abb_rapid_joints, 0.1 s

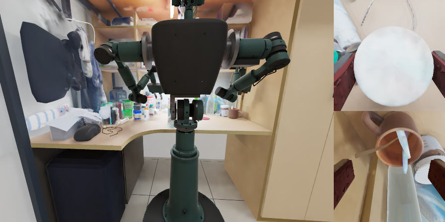R joints 148 -110 106 94 -40 -120 -6, 470 -484 194, 37 -14 -92, 34 94 -1, 61. L joints -118 -104 122 -107 0 111 -6, 526 206 186, 40 -21 -89, -49 -87 -1, 51. Camera -646 57 304, 98 6 -20, 6 -100 0
T_ROB_R: MoveAbsJ [148.4,-110.1,106.3,94.2,-39.8,-120.2,-6.3], vmax, fine, tool0;
T_ROB_R: g_MoveTo 61.0;
T_ROB_L: MoveAbsJ [-117.9,-104.2,122.0,-106.7,-0.3,110.5,-6.1], vmax, fine, tool0;
T_ROB_L: g_MoveTo 50.6;

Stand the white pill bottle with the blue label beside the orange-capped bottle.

T_ROB_R: MoveAbsJ [148.3,-110.2,106.4,93.9,-39.9,-120.1,-5.9], vmax, fine, tool0;
T_ROB_R: g_MoveTo 59.9;
T_ROB_L: MoveAbsJ [-113.2,-99.8,119.9,-111.1,-9.5,109.7,5.4], vmax, fine, tool0;
T_ROB_L: g_MoveTo 39.2;
